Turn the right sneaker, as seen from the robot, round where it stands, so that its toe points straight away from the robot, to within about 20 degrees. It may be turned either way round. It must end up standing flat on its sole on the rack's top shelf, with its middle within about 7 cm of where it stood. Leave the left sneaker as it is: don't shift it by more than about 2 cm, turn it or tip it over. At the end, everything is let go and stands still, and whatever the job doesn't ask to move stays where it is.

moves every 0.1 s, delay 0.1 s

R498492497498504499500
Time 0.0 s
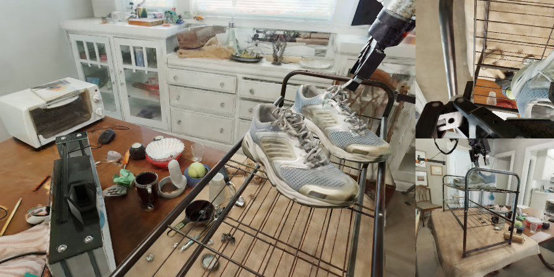C531 R589554408480595526453514413089e677464303

R497484495496509499500
R492474487492515497500
R487466481490520496500
R482465474488523496500
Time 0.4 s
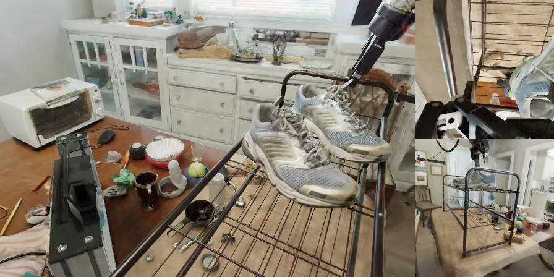C531 R588549405484596523444510418089e676464303

R479468471488524496500
R477474469487525495500
R478480470487524495500
R483487479490518496500
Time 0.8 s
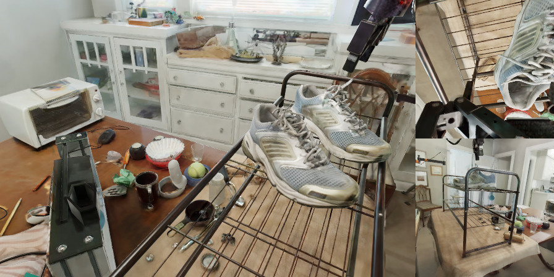C531 R581540395492599514426504433089e673463302

R485491482491516496500
R487493484492515497500
R488493484492514497500
R489493485493512497500
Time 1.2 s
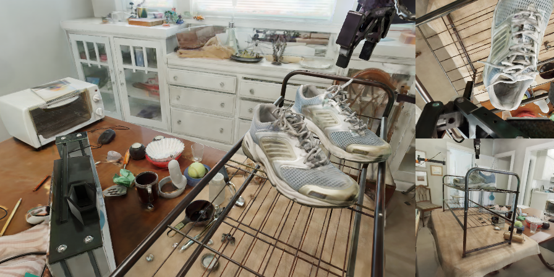C531 R576538389496600508418501443089e669462304

R492494488494509497500
R494495490495508498500
R495496491495507498500
R495496491495507498500
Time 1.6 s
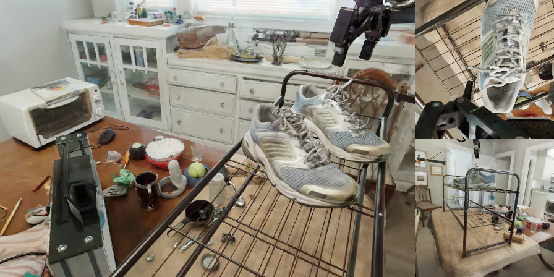C531 R574537386498600505414501449089e667462305

R494496491496507498500
R494496490496507498500
R495497491496506499500
R497497493496505499500
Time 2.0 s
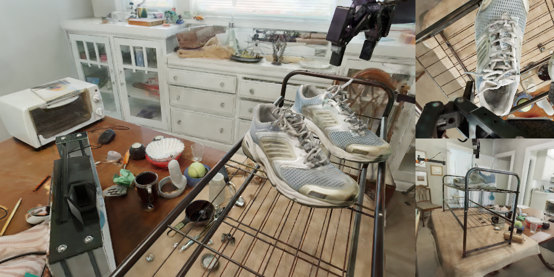C531 R572537384499600503411501454089e665461306

R499497496497504499500
R500497497497503499500
R500498497498502499500
R500498497498502499500
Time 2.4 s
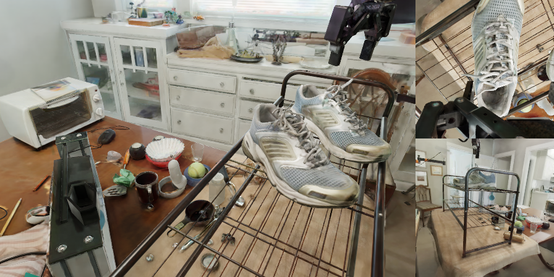C531 R572537384499600501410500455089e665461306

R500498498
hold
hold
hold
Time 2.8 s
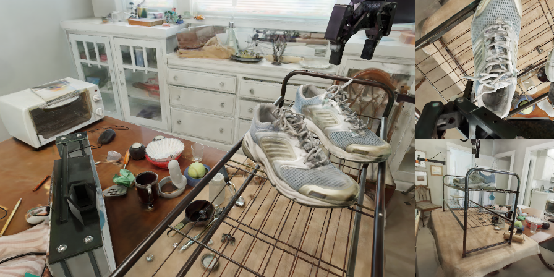C531 R572536383500600500410500457089e664461306

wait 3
R500514507500501500500
R499527514
R499533517500502500500
R498543516
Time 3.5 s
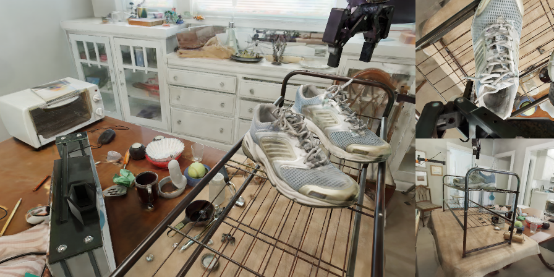C531 R572540385501600499409501458089e662461308

R499546512
R500544508
R501535505
R502529503
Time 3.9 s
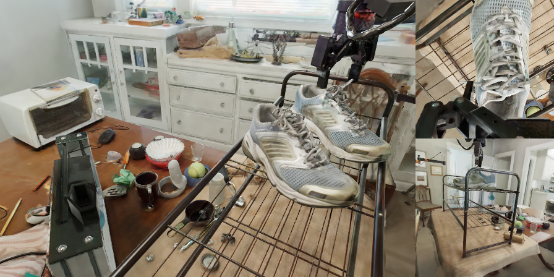C531 R571552388502600498409501459089e658460311

R502523502502499502500
R502521502502499502500
R502518502502499502500
R502516502502499502500
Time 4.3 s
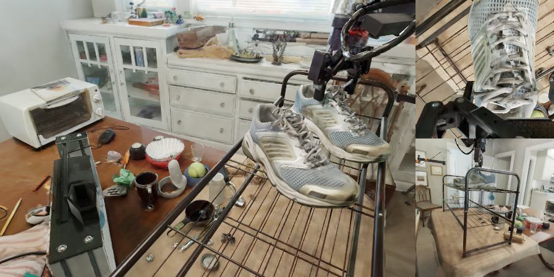C531 R571558388502600498409501459089e657460312

R502514502502499502500
R502513502502499502500
R502513502502499502500
R502514502502499502500
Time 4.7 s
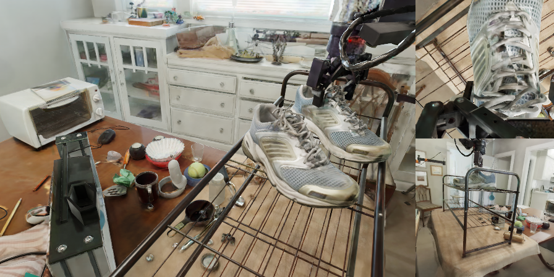C531 R571561388502600498409501459089e656460313

R502511502502499502500
R502508502502499502500
R501505502502499502500
R501504502502499502500
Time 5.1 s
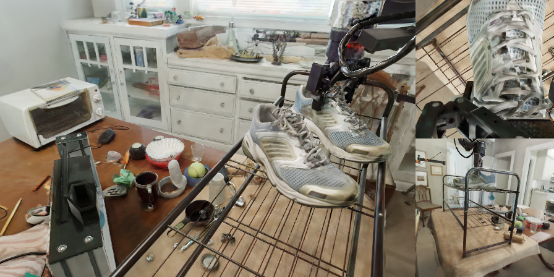C531 R571563388501600498409501460089e656460313

R502503501
R502502500
R502500499
R501498498
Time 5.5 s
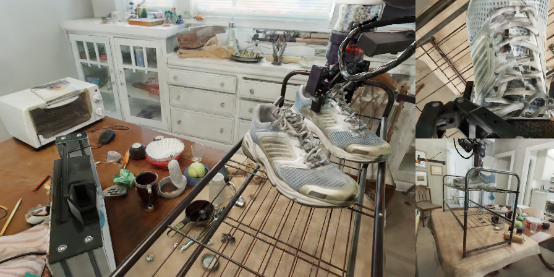C531 R572565389500600499408500460089e656460313

R501497498
R501497499
R501498500
hold
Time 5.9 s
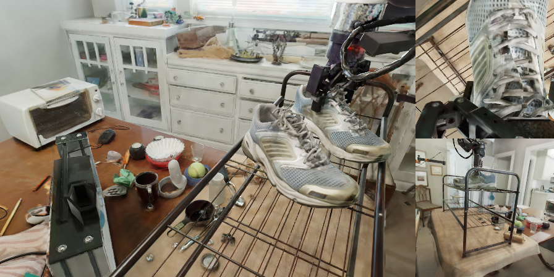C531 R571564388500600500409499459089e657460313

hold
hold
hold
R500501500500500499460
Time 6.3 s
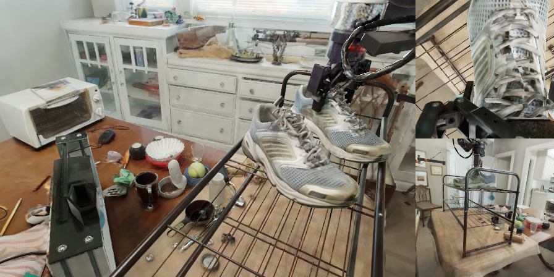C531 R572564388500600500409500459088e657460312

R500500500500500500460
R500500500500500500460
R500500500500500500460
R500500500500500500460
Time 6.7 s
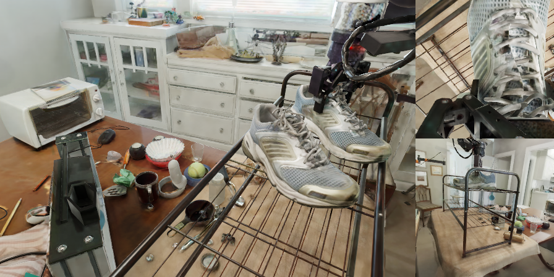C531 R572563388500600500409500458076e658460312

R500500500500500500460
R500493500
R500486500
R500465500
R500444500
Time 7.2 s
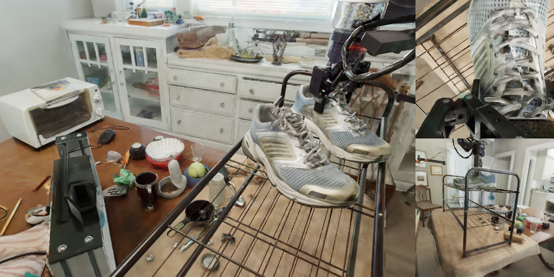C531 R572563388500600500409500458076e658460312

R501425501
R502416501
R503420501
R504427501
